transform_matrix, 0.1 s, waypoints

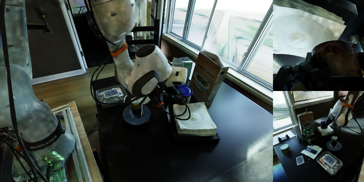R 577 -96 163, 56 -9 -82, 17 99 0, 82. Camera 152 -407 626, 38 66 -65, 86 -51 -1
matrix: -0.813 0.165 0.558 0.577 0.137 0.986 -0.092 -0.096 -0.566 0.002 -0.824 0.163; gripper: 0.082

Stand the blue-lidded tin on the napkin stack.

matrix: -0.808 0.173 0.563 0.601 0.141 0.985 -0.099 -0.145 -0.572 -0.001 -0.820 0.153; gripper: 0.043
